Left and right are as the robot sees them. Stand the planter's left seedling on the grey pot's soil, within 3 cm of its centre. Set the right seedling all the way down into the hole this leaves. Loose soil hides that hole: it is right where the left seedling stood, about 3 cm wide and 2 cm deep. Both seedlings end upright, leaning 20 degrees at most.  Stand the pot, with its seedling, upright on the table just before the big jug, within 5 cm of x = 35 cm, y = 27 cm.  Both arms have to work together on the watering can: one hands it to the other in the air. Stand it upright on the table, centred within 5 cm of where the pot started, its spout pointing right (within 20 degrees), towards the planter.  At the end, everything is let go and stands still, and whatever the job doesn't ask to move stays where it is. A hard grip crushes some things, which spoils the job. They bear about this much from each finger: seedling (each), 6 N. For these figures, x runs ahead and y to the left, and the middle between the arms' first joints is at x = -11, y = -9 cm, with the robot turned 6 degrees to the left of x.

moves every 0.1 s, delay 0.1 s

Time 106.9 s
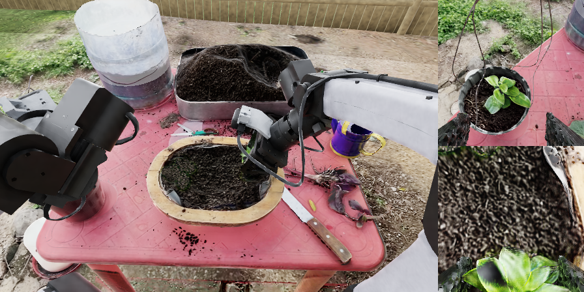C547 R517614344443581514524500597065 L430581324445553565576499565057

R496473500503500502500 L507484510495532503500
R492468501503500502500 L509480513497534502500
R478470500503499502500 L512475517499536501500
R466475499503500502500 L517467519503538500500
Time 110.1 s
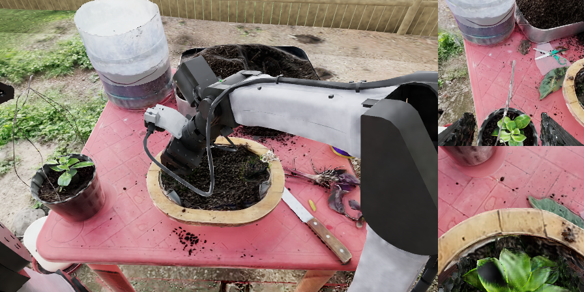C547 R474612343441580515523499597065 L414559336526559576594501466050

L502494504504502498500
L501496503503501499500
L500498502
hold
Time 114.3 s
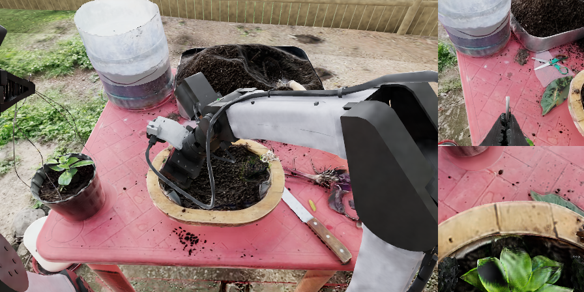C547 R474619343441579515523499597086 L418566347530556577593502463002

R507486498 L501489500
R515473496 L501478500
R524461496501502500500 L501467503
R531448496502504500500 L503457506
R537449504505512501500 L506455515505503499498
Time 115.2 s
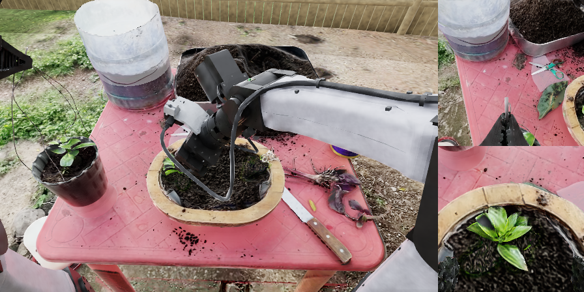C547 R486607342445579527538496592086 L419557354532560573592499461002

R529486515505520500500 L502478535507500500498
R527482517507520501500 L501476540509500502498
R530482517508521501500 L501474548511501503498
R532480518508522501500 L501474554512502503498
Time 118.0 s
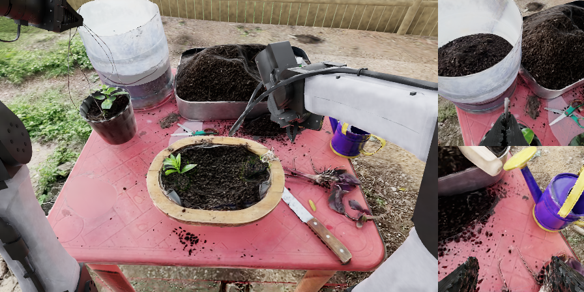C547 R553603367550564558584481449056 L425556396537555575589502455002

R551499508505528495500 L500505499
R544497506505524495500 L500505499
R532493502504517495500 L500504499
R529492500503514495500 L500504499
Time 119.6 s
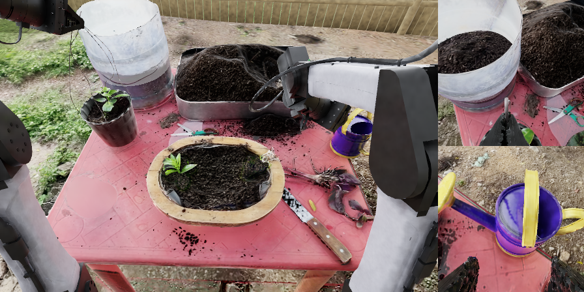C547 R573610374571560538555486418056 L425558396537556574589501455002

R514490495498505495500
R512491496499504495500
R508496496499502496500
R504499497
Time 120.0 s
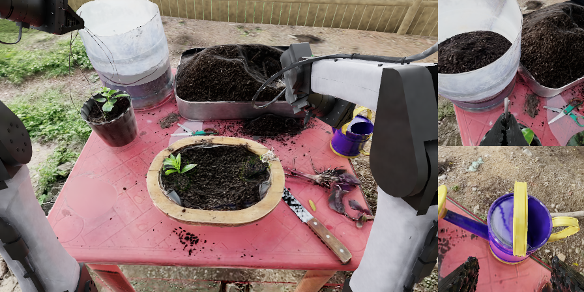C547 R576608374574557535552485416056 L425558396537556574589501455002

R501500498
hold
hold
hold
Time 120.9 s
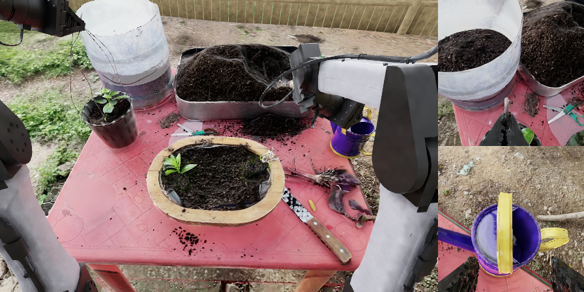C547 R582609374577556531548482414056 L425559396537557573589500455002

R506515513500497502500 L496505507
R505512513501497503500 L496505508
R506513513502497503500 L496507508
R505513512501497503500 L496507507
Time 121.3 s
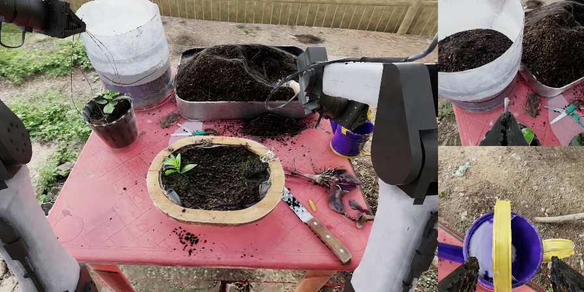C547 R586611376578555530547481414056 L425560397537556574589500455002

R500511510501497503500 L495510508
R496510508501496504500 L495511508
R494508507501496504500 L495511508
R494508507501496504500 L495512507
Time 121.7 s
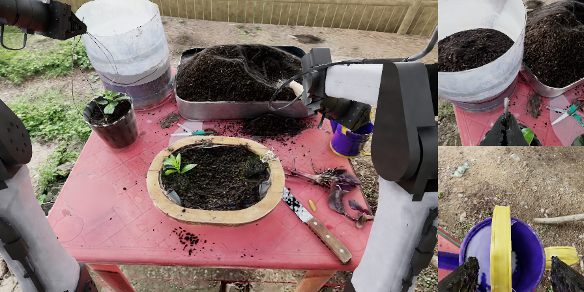C547 R588612377578555530546480414056 L425562398537556574589500455002

R495508506501497503500 L496512506
R495508506501497503500 L496511506
R496507505501497503500 L496506504
R496505504501498502500 L496506503
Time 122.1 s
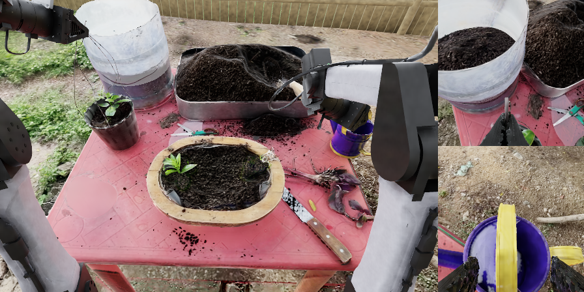C547 R588613378577556531548482414056 L424564399538556574589500454002

R498503503 L496506502
R499501502 L496506501
L496506501
L496506501
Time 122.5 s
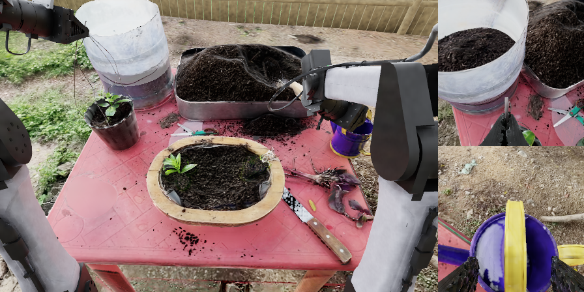C547 R587614379576557533550483415056 L424564399538555574589500454002

L497506501
L497506501
L498506501
L498506501
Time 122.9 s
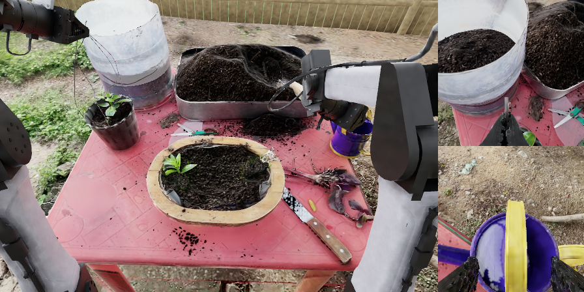C547 R587614379576557533550483415056 L424564400538555574589501454002

L498506500
L498505500
L498505500
L498505500
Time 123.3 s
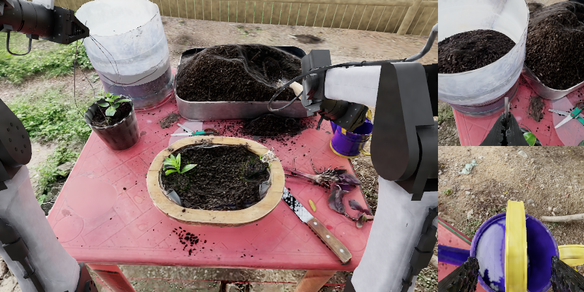C547 R587614379576557533550483415056 L424564400538555575589501454002

L498505500
L498505500
L498505500
L498505500
L499505500
L499505500
L499505500
L498505500
L499504500
L499504500
L499504500
L506506501
L513507502
L518508503
L521509503
R500500499499500500460 L514508501497498498540
R500500499499500500460 L507506499497497497540
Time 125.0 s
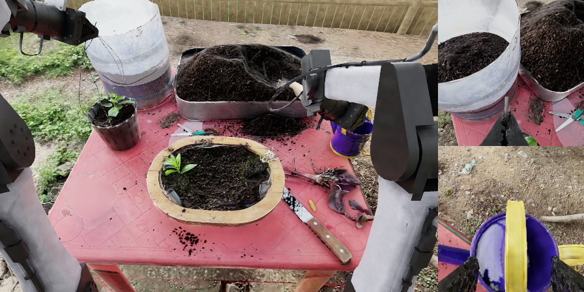C547 R587614379576557533550483415046 L429565401537555575588505452009

R500500499499500500464 L503503497497497496538
R500500499500500500484 L504499497498498495514
R500500499500500500486 L505495497499499495507
R500499499500500500486 L506495497499500494500
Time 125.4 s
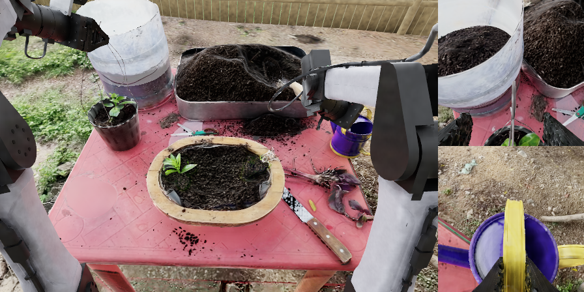C547 R587615379576557533550483415015 L429568402535557574589506454054

R500500499500500500486 L506495497499500495500
L506495497500500495500
R502484498 L501483488500501496500
R504469498 L497470480501502497500
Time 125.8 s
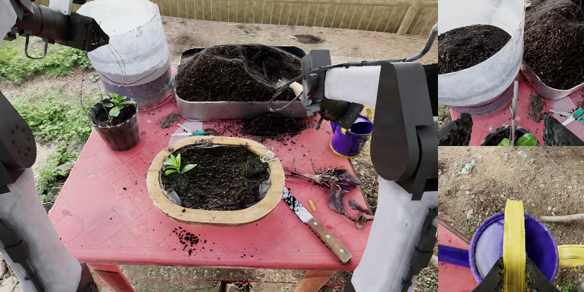C547 R587615379576557533550483415015 L429568402535557574590503456054

R502454496500498500490 L501464469501505499500
R500441496501495500490 L506461461502508500500
R499440499505495501490 L508472463501508500500
R493439499508491501490 L519485465501512500500
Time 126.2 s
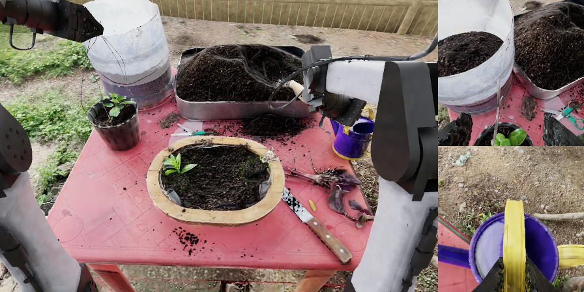C547 R587611376575559529551476418015 L430559395538555574588502453054

R488441499510487501490 L527496467500515501500
R483445498509483501490 L534504465499517501500
R486456499509487501490 L526507474498514501500
R482460503510485501490 L531507474499515500500
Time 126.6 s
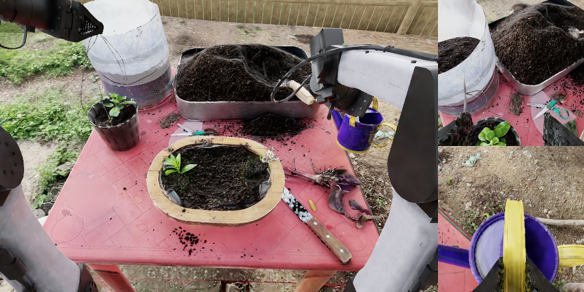C547 R586601373572560536559476423015 L436555386544554571583504445054

R478463505510483502490 L534507472500517500500
R473461503510481502490 L540509466500519501500
R479459506512485502490 L531504474501515501500
R478456507514484503490 L531503473501515500500
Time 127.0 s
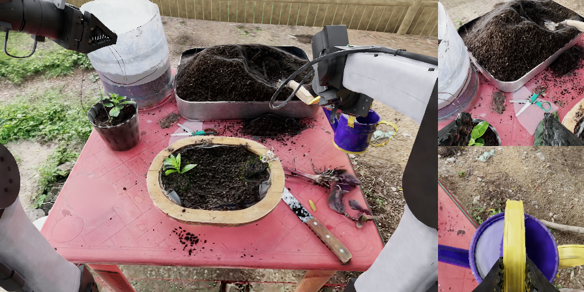C547 R582599370566562543569474433015 L445557379553554565575505435054

R477457506513483503490 L532505472500516500500
R473457504512481503490 L539509467499519500500
R470454504513478503490 L542509465500521501500
R468453504514476503490 L542510463500523501500
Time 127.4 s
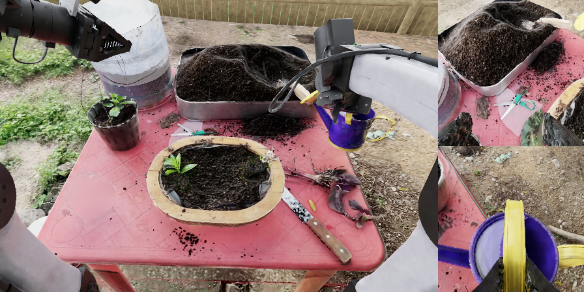C547 R577595369558563552578475443015 L455557372561553559566508425054

R471456504513478503490 L535510467500521500500
R468456504513476504490 L534514467499522500500
R465457503513474504490 L535518465499524500500
R470461504513478504490 L528515471499520500500
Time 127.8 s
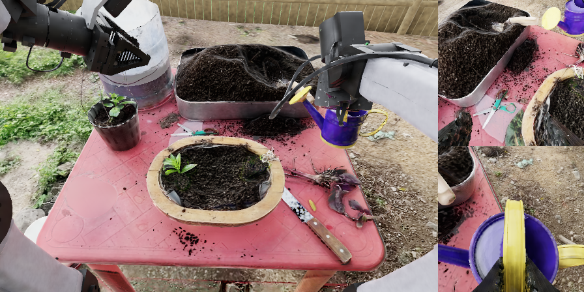C547 R571591366546564561588476459015 L466559364570553548550511414054

R468460503514476504490 L528515470499521500500
R465460503514474504490 L529516468500523500500
R461461500514470505490 L534520464500527500500
R458459500515468505490 L535522462499529500500
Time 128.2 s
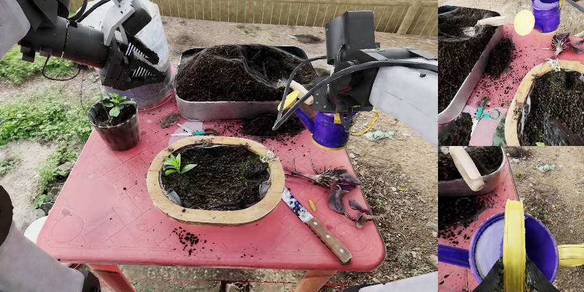C547 R565590363532567567595478477015 L475564357576554534532514406054

R457460499515467506490 L534523463499529500500
R457461500515466506490 L533525464498529499500
R457462499515466506490 L522523474496521499500
R457462498515466506490 L512518483494513498500
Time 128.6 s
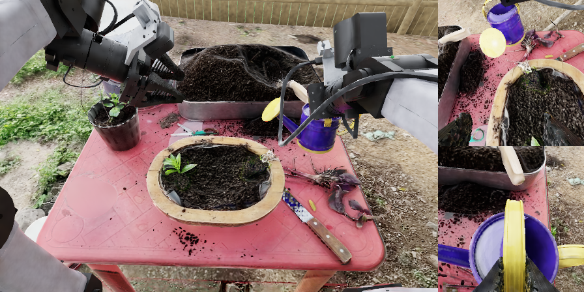C547 R557590360511568572598481503015 L485568348582555517506521402054

R458462497516466506490 L504511490493507498500
R459461496516466506490 L503508491493505498500
R460462494515466506490 L503508492492504498500
R460462493515466507490 L503508493492504497500
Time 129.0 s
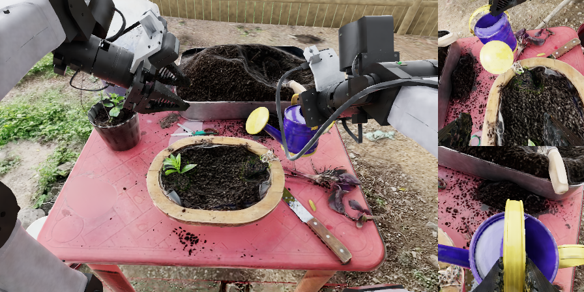C547 R548590358488568572594484530015 L487570346582555513500523403054

R460463490514465507490 L503507494492503498500
R460464488513465507490 L502504494494502498500
R459464487513465507490 L501500495497501499500
R458464487513465507490 L500498497
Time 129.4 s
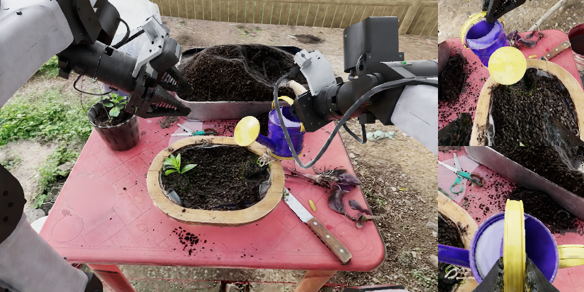C547 R540589356467567567583487554015 L487572345584555507497516401054

R457465486511464507490
R457466486510464508490
R458466487510464508490
R458468485510464509490
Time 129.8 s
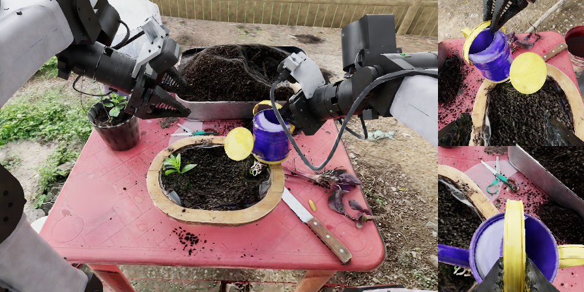C547 R532589353449567555566488575015 L488572344584554506497515401054

R458467484510464509490
R457468482510464509490
R457468481510465510490
R460468481509468510490
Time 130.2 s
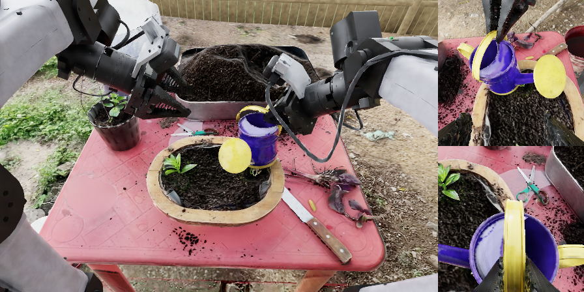C547 R525589351436566539543489590015 L488572344584554506497515401054

R466469482508472511490
R473469486508479511490
R475470487507482511490
R476470488506483511490
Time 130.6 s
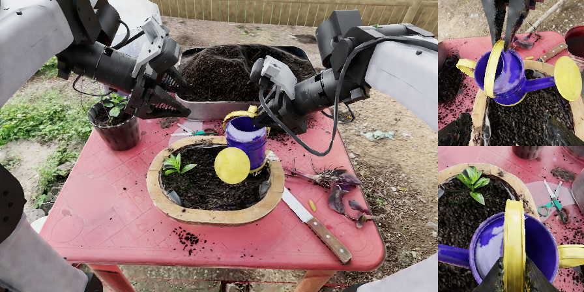C547 R519588348429566526525489596015 L488572344584554506497515401054

R475470489506483511490
R475471489506483512490
R476472488505484512490
R476471488505484512490
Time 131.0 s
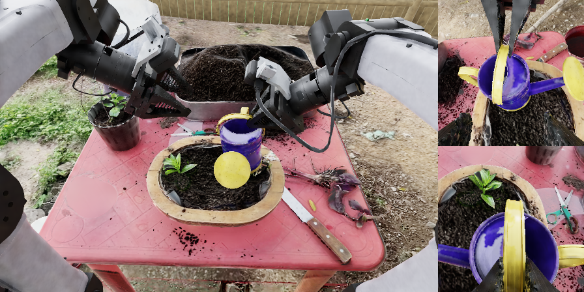C547 R516588347427566518514489598015 L488572345584554506497516401054

R479470490505487512490
R482470491505490512490
R484471492504492512490
R485471493504493512490
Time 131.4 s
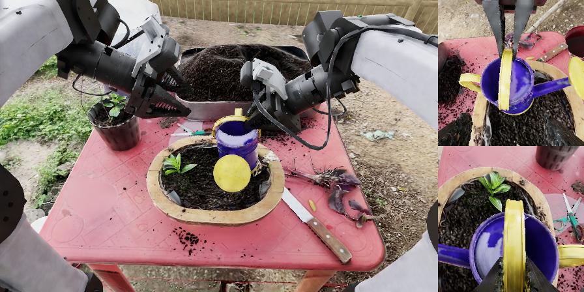C547 R514588346426566514508488599015 L488572345584554506497516401054

R485471494504494512490
R484470495504494512490
R485473495504494511490
R488479494502495510490
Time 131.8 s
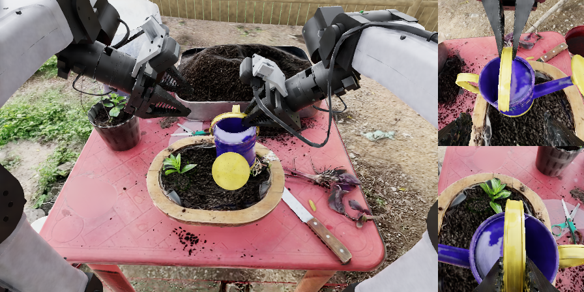C547 R513585346424563513506486599015 L488572345584554506497516401054

R492487494500497508490
R495492495500498506490
R497494497500499503490
R499496498
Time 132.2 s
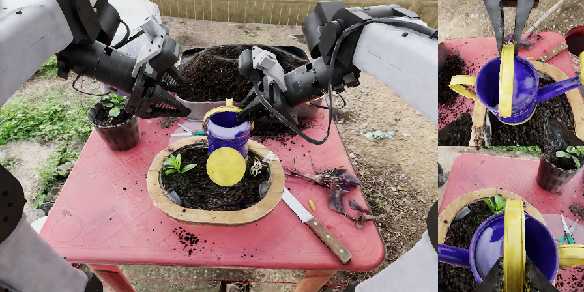C547 R510582345419558511504486599015 L488572345584554506497516401054

R500498499
hold
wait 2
L509506500
L517511501499500501500
